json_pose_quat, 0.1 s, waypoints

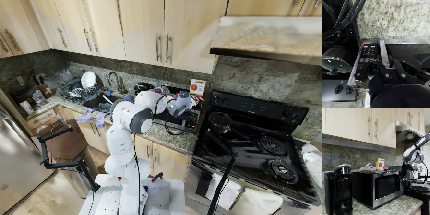R 519 -350 218, 43 -14 -89, 30 95 0, 36. Camera -406 -220 956, 82 7 -57, 8 -100 0
{"arm": {"position": [0.519, -0.350, 0.218], "rotation": [0.231, 0.147, 0.961, -0.037], "gripper": 0.036}}

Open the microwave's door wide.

{"arm": {"position": [0.518, -0.349, 0.217], "rotation": [0.229, 0.147, 0.962, -0.036], "gripper": 0.000}}
